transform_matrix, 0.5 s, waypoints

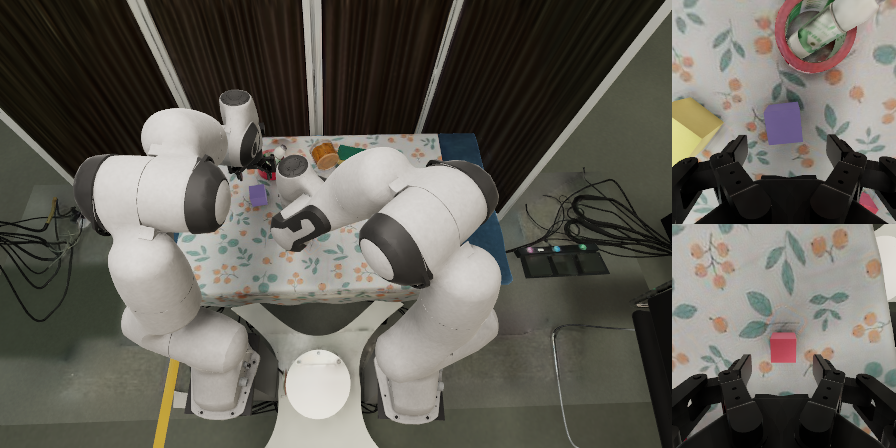R 359 58 94, 2 1 -100, -96 29 -2, 61. L 520 211 123, -2 3 -100, 9 -100 -3, 77. Camera -164 -49 1144, 46 1 -89, 2 -100 1
right matrix: -0.287 -0.958 0.021 0.359 -0.958 0.287 0.011 0.058 -0.016 -0.017 -1.000 0.094; gripper: 0.061
left matrix: 0.996 0.087 -0.016 0.520 0.087 -0.996 0.032 0.211 -0.013 -0.033 -0.999 0.123; gripper: 0.077

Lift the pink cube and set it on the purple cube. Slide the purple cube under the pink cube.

right matrix: -0.280 -0.960 0.007 0.362 -0.960 0.280 0.000 0.063 -0.001 -0.006 -1.000 0.088
left matrix: 0.983 0.185 0.002 0.513 0.185 -0.983 0.003 0.217 0.003 -0.003 -1.000 0.125
